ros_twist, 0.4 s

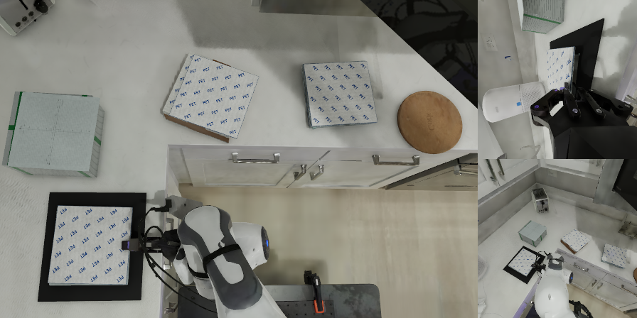R 318 393 38, 2 90 -44, -1 -44 -90, 11. Camera 299 193 990, 23 -7 -97, -2 -100 6

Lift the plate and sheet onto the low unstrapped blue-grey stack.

twist: {linear: {x: -0.001, y: 0.002, z: 0.046}, angular: {x: 0.25, y: -0.01, z: 0.00}}
gripper: {position: 0.000}
